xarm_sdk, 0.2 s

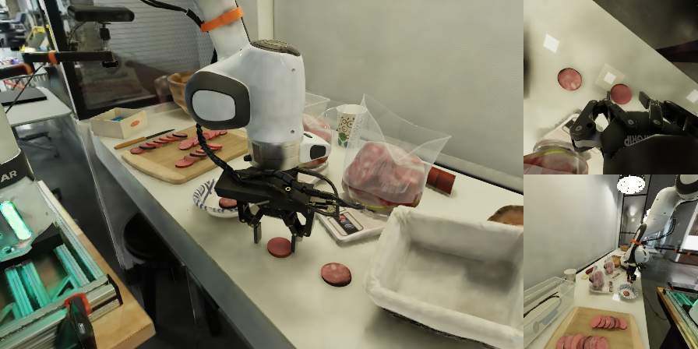R 345 -316 12, -1 0 -100, -43 90 1, 69. Camera 1 -667 416, 59 66 -47, 73 -68 -3
arm.set_servo_cartesian([345.1, -315.8, 11.8, 179.6, -0.4, -154.3])
arm.set_gripper_position(658)

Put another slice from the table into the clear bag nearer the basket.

arm.set_servo_cartesian([347.7, -323.3, 3.3, 180.0, -0.3, -153.6])
arm.set_gripper_position(651)
